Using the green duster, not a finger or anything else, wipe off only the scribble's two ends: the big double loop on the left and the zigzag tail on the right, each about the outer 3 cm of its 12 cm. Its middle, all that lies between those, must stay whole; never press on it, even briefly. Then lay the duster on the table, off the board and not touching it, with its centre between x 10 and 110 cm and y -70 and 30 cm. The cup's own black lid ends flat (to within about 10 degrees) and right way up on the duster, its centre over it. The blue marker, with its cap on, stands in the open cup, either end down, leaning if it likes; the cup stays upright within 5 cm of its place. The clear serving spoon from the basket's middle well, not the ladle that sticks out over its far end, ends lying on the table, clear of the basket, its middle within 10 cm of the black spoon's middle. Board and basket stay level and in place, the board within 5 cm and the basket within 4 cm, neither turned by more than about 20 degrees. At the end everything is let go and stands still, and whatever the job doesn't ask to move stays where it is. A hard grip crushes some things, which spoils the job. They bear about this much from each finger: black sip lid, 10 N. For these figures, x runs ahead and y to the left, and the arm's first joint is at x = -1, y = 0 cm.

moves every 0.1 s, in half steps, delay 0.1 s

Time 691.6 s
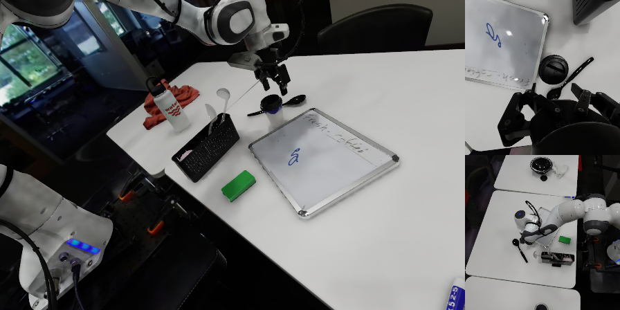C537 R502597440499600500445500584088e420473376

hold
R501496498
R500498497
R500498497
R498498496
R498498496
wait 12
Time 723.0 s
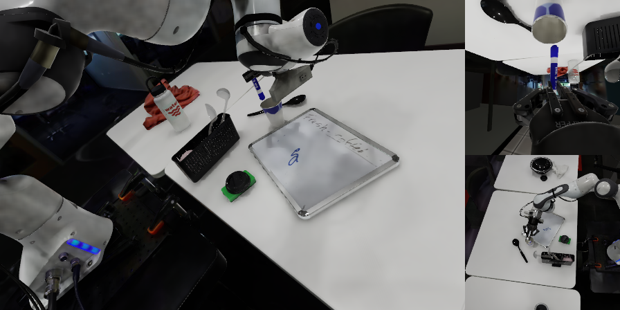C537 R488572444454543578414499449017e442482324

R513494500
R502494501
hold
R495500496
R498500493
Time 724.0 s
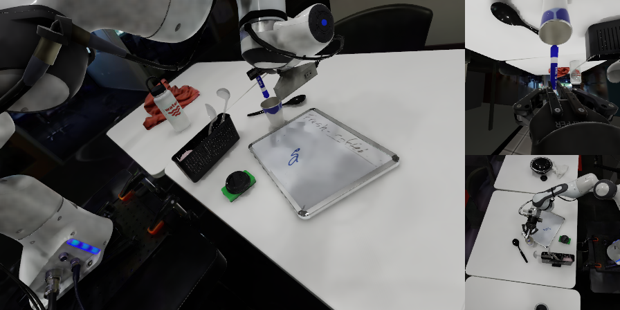C537 R490571444455543578414500450017e442482325

R494500498
R494502498
hold
hold
hold
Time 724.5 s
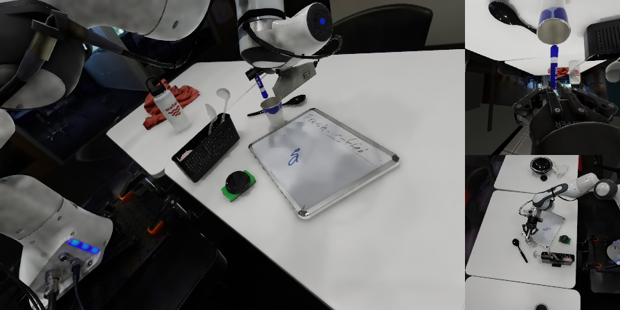C537 R489571444454544577414499449017e442482325

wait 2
R506528495
R508558489
R510560490
R509574494
R512576501
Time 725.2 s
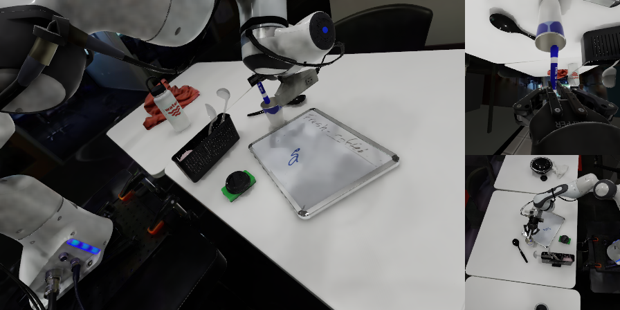C537 R489578440454545577414499449017e442484325

R516574505
R518560509
R519554512
R519548512
R517548510
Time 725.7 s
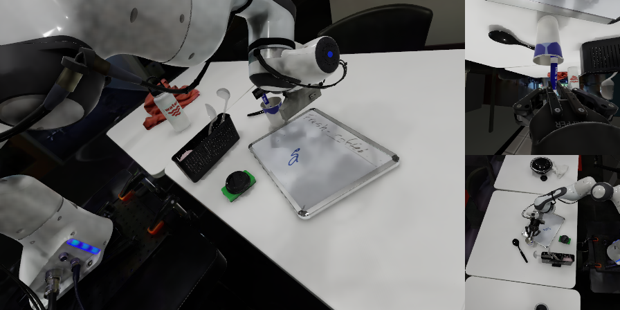C537 R490586439455543578413499450017e444489325

R516546509
R514544508
R511542508
R510540507
R510538507
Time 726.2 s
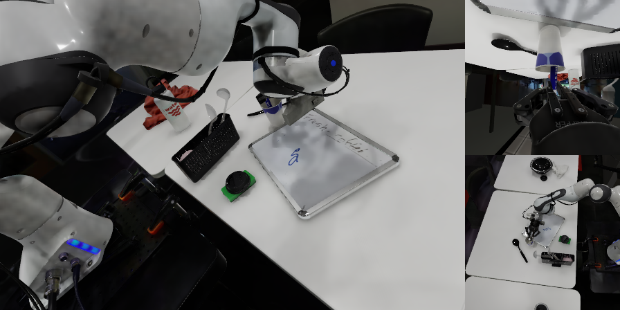C537 R491591438455544578413499450017e444493326

R510536507
R507530508
R506526509
R506522509
R506520509
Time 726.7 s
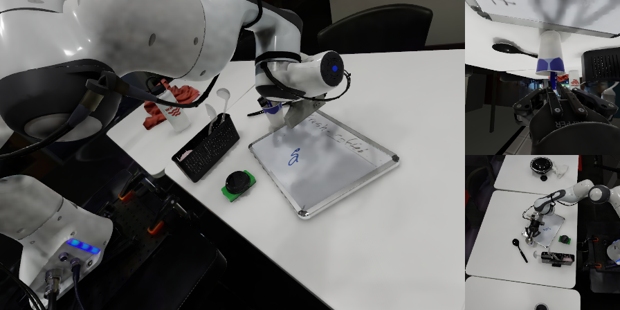C537 R491593438455544578413499451017e444495326

R504520508
R504520508
R504516508
R502510507
R504504505
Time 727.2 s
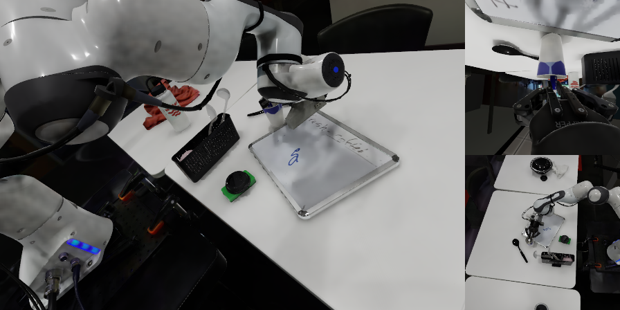C537 R492595439454544577414500449017e445497327

R503498502
R502494501
R502492501
R499492502
R497494500
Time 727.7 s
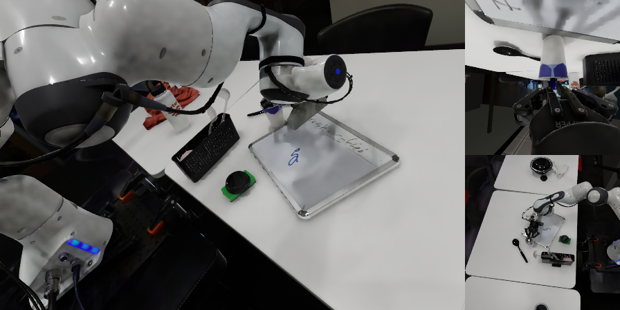C537 R492596439454544578414500449017e445498328

R497496498
R498498496
R498500496
R498500496
R498500496500500500520
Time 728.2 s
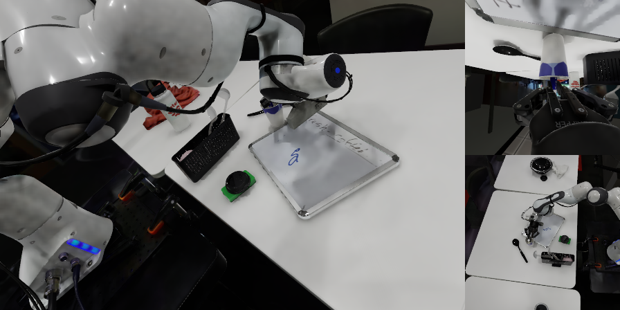C537 R492595440454544578414499450017e445498328

R498498496500500500520
R497498498500500500520
R497498498500500500511
R496498499
R496500499
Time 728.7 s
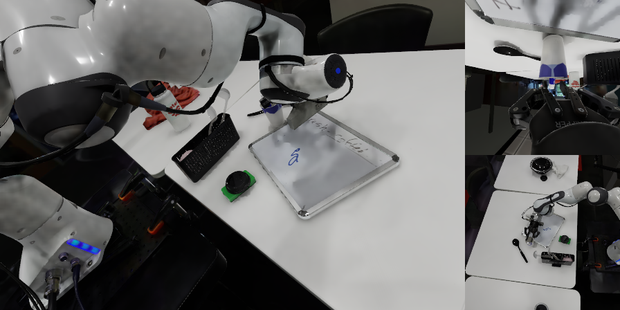C537 R492595439454543578414499450037e445498327

hold
hold
hold
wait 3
R508472486
R516448475
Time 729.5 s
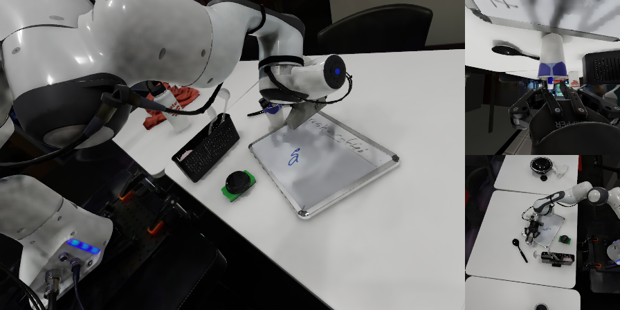C537 R492595439454543578414499450037e445496326

R508430466496508499540
R493422462492516501540
R467432468485528506540
R445444474480538507539
R428456476476544509529
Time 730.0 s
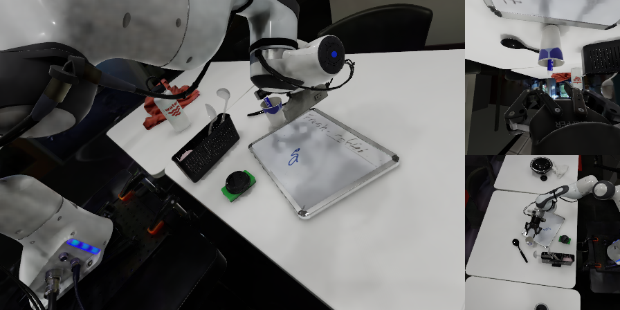C537 R493583435463546581409498459068e442484319

R418462473473548510520
R411460469470548510510
R408456463470548510500
R431466466477534508500
R436466465477534508500
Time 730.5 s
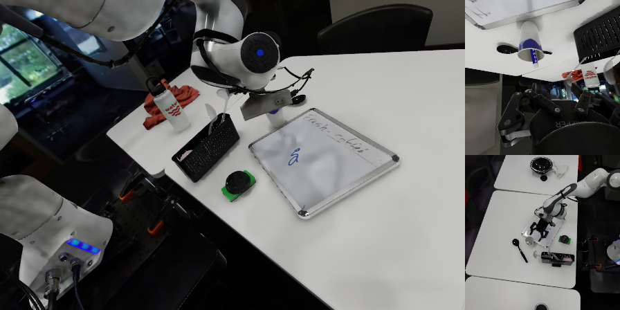C537 R479576432483556581401489487088e434465313

R442464467477540508500
R443462473477546508500
R439460475474548508500
R445464477474548508500
R453466480476550509500
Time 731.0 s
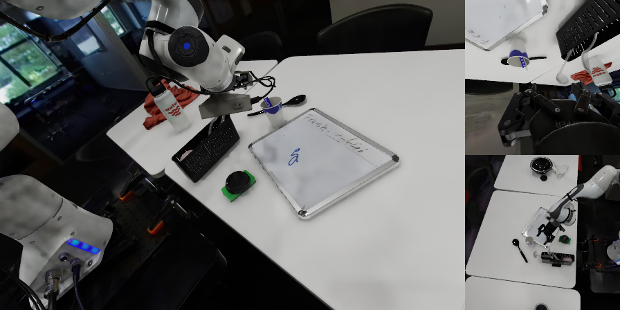C537 R467571427501567574402485515088e428456310

R459470484478550509500
R460476490481552508500
R455484496486552512500e545566494
R447494500489552514500e508496543
R446502502490550513500
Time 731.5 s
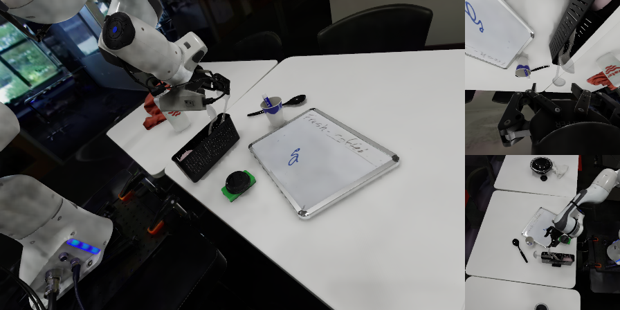C537 R457568422519579558412487546088e429457310

R447502500487544508500
R458500496485538504500e421386629
R481494496487528498500e419394609
R495488496488526496500
R501488496491522496500
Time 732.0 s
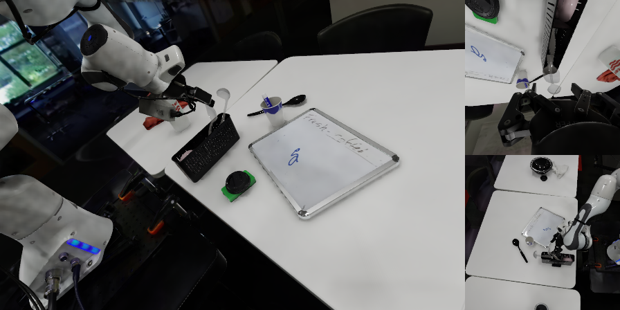C537 R445571421525584548424486563088e424449323

R500492500492520497500
R499494502493520500500e441452566
R498496503494520501500e439454565
R495492506494518501500
R491492508497516500500
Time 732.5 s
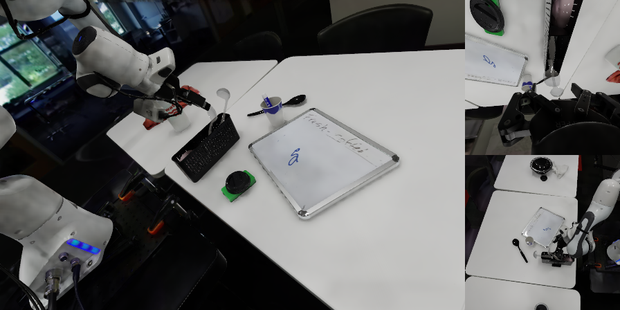C537 R443572419529586541430490571088e416442333

R493490510497514500500
R499492512499512502500e446468542
R506492512500510500500e452472534
R506490515502506501500
R506488519
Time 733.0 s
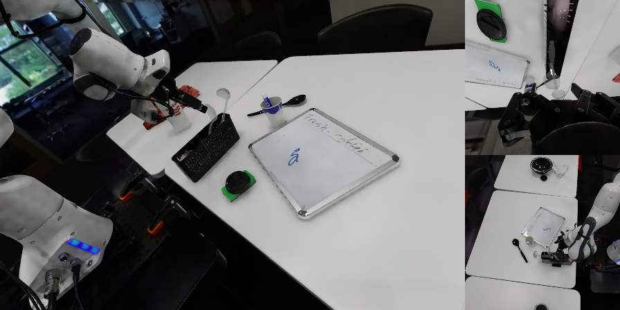C537 R442572418532587537434493575088e411438338

R506488519
R504490518
R504494515
R503496512
R503500510
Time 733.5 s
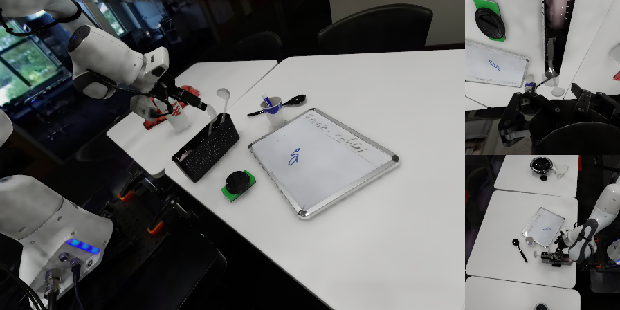C537 R442570420532587538434492575088e407436340

R502502504
hold
hold
hold
hold
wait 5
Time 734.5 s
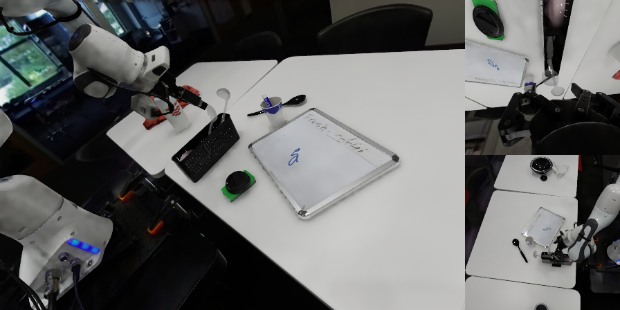C537 R442570420531587538434491575088e407436340

hold
hold
hold
R503498500
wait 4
R508520509
R516538515500502497500
R518552519e539540544
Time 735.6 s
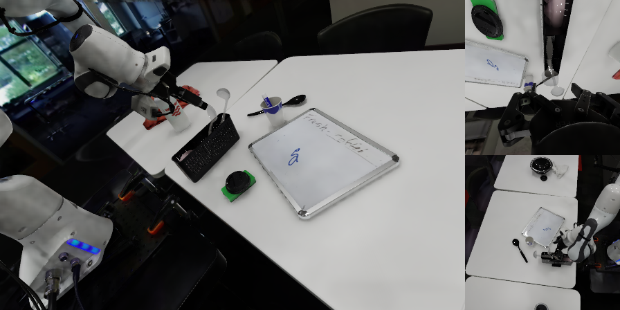C537 R443571421532587538434491575088e409438341

R512546517
R507540518
R507530518
R508526519e496512542
R508524516e492508541
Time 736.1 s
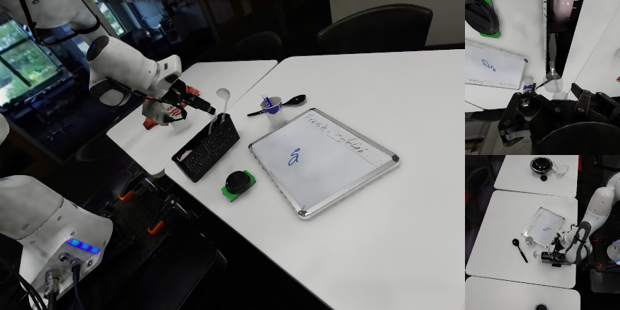C537 R446579423531587538434492574088e414443345

R505522514
R503518512
R503516512
R506516512e489504532
R504514511e483500532
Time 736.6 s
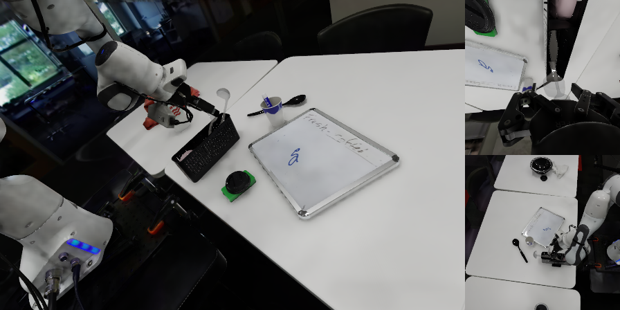C537 R447583425532587538434492574088e415445350

R500510507
R495504506
R496498505
R498496503
R498496503
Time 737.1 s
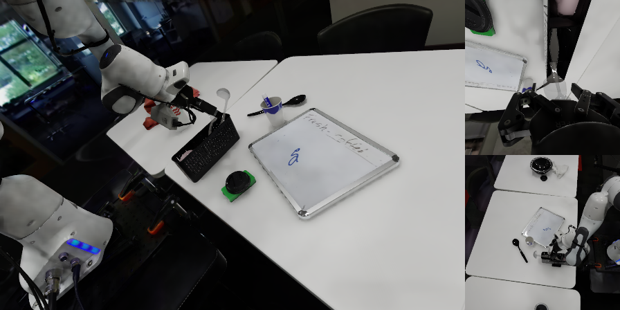C537 R448584425532587538434492575088e414445352

R496496502
R496494502
R498494499
R500494497
R500496497
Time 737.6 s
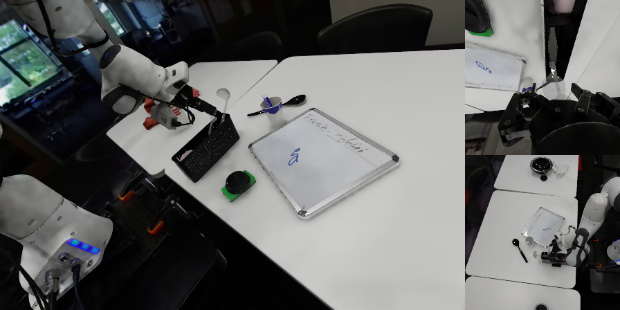C537 R447584426533587538435491576088e413445353

R498500496
R496502495
R496502495
R495502496
R497502498
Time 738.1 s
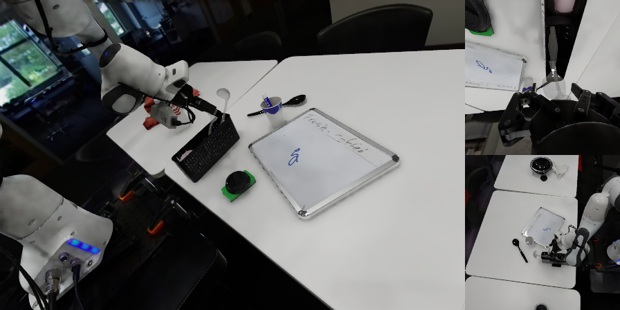C537 R447584426532587538435491576088e413445353

hold
hold
hold
hold
R500500500500500500460
R500500500500500500460
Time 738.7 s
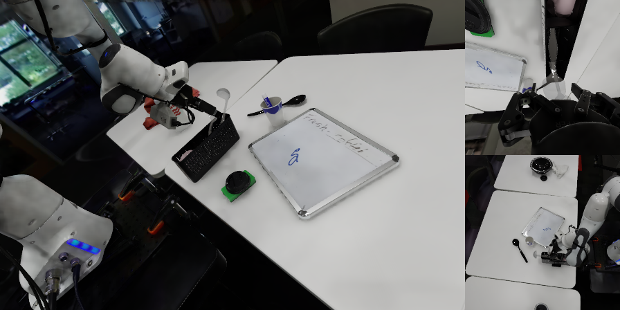C537 R447584426532587537435491576086e413445353

R500500500500500500460
R500500500500500500460
R500500500500500500460
R500500500500500500460
R500500500500500500460
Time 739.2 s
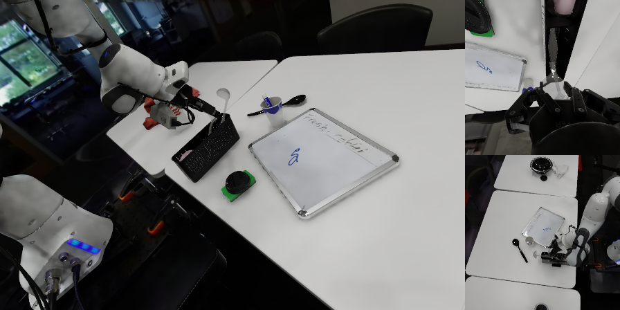C537 R447584426532587537435491576056e412444353

R500500500500500500460
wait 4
R508452506
R515406514
R521362518
R524348521
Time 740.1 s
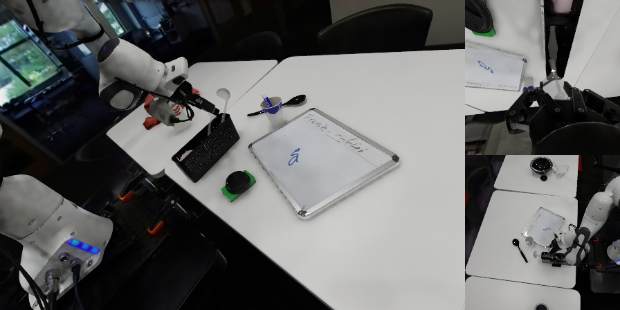C537 R449578426531588536437491577056e404439352

R515364524
R514384525505494494490e358444486
R509416522502494497490
R509450512497496500490e435480487
R516458509499496502490
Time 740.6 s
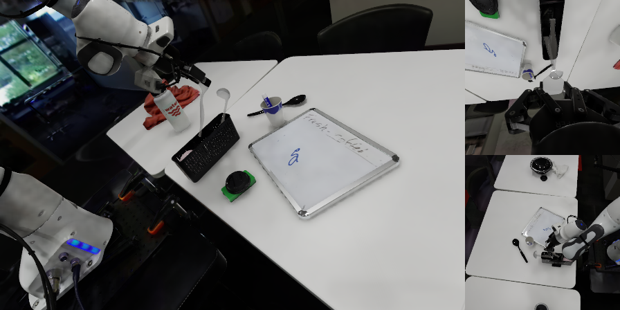C537 R452556431533586540435490575056e381427348

R512462507
R506470502492500501490
R516480509487488498490
R525492516481474496490
R544504531476464492490
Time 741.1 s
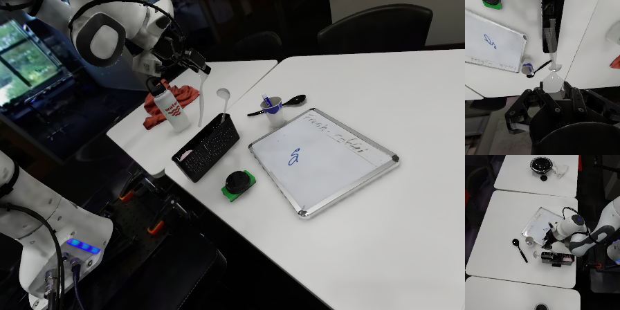C537 R455550432530587538430493571056e378426346

R562508547477456490490
R579516559475450486490
R589526561475448486490
R591534565474446488490
R590538567474446488490
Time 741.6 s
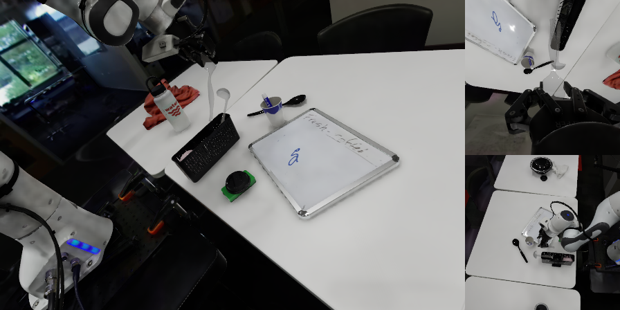C537 R464549439525591534413505549056e381428350

R590540570474446488490
R590540570475446486490
R589540569475444486490
R587542567474444488490
R583546567474444488490
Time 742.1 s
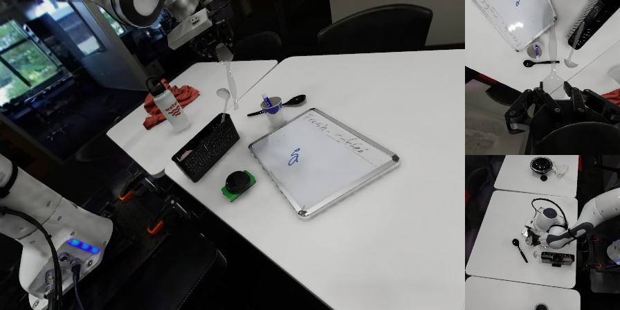C537 R476552448520594527403516519056e389435360

R578550566474444488490
R571556565476444489490
R564562565476444489490
R556566562476444489490
R550570560476444489490
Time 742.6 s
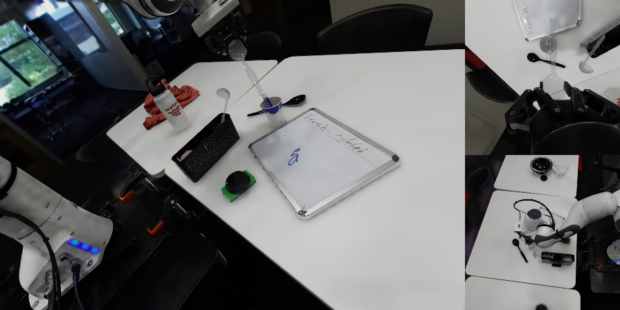C537 R485557456519596519404522485056e397443369

R541576558476444489490
R535580556476444489490
R527586555477444490490
R519590552477444490490
R511596548477444490490
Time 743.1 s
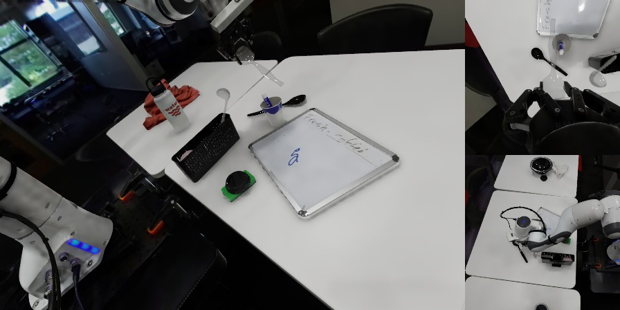C537 R487567463519598511415522453056e402453377

R505598546477444490490
R501600546477444490490
R497602548476444489490
R494602548476444489490
R491604548476442489490
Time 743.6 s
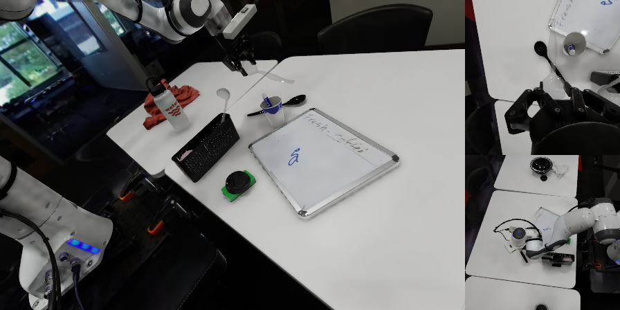C537 R485580469522597504435518426056e404464384

R490604547477442490490
R491604546477444490490
R492604544476444492490
R492604544476444492490
R493606542477444490490
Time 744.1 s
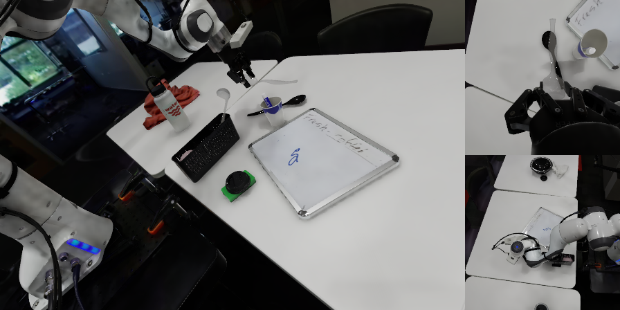C537 R482594474527596497463508408056e404475390

R493608540477446490490
R497588530483458492490
R502584524489472494490
R506576519494484498490
R508572516497488498490
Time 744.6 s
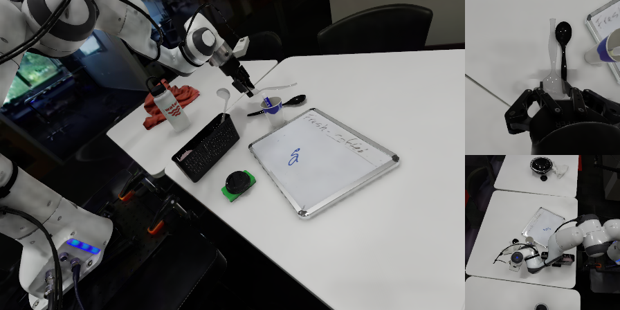C537 R479606478531595495482501402056e403486394

R508570513497490498490
R506566512498490499490
R506560512498492499490
R506554512498492499490
R506552512498492499490
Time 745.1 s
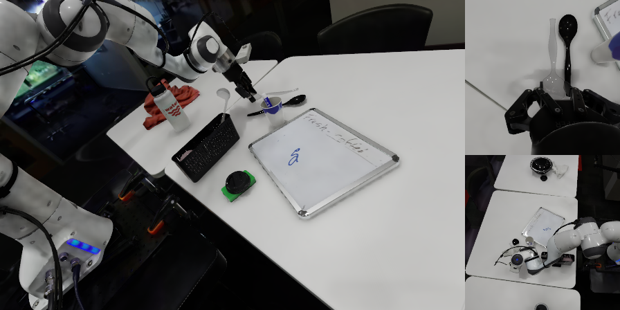C537 R480612478531595494483500401056e404491395

R504552511498492499490
R503552510498492499490
R502548507498492499490
R502542507498492499490
R502536507498492499490
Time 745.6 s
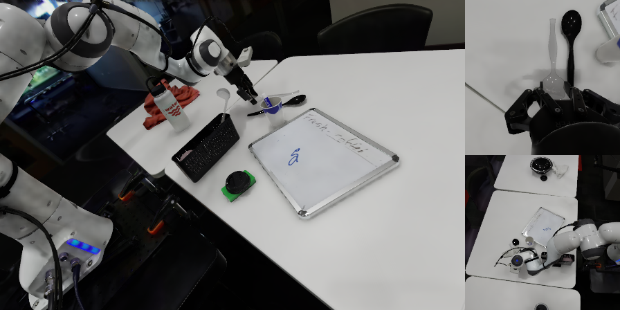C537 R480616479532595494483500401056e404495396

R502532507500494500490
R504532505500494500490
R502532504500494500490
R502530504500494500490
R502522504
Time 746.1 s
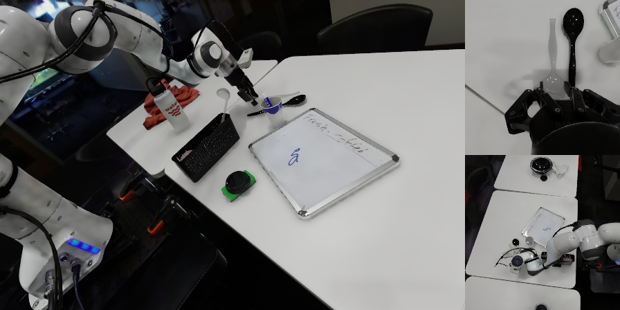C537 R480618479532595494485499401056e404497396

R502512507
R502502507
R499500504
hold
hold
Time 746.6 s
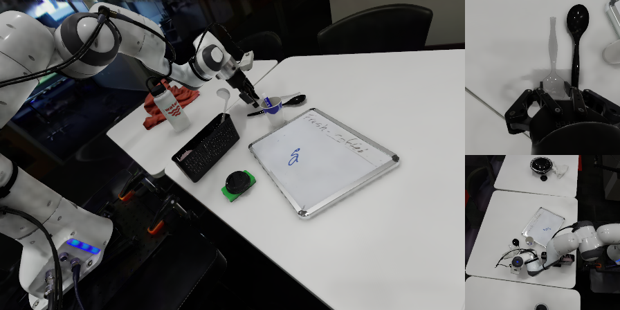C537 R480620480532594495486500401056e404500396

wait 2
R497500498
R497500498
R497500498
R497500498
R497500498
R497500498
R497498498
R497498498
R497498498
R497498498
R497498498
R497498498499500502515
R497498498499500502515
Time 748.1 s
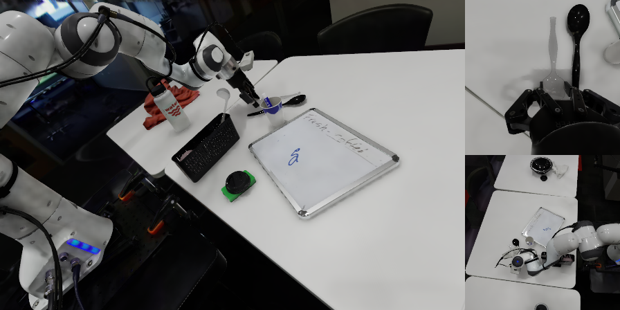C537 R480620480532595496486500401056e404500396

R497498498499500502514
R498498499500500500508
hold
R502496501
R502496501
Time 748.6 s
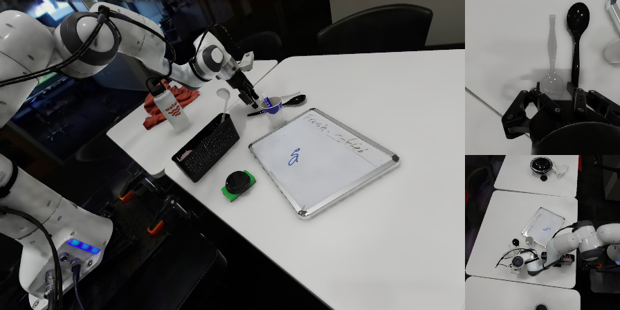C537 R480620480532595495486500401070e404499396

hold
hold
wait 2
R500472500
R500440500
R493400500498500499518
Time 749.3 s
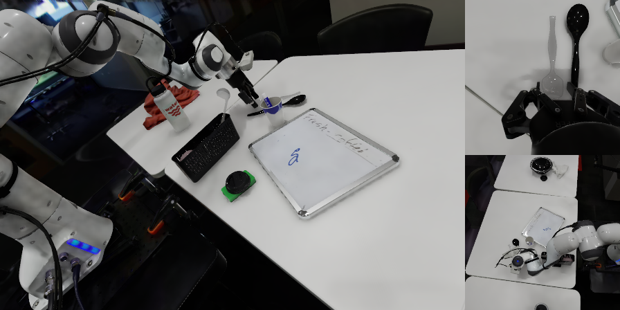C537 R480618480532595496486501401070e404495396

R486372499497500500518
R472354497496500499515
R463346490494500501505
R465390484492500501500
R472438477492500501500
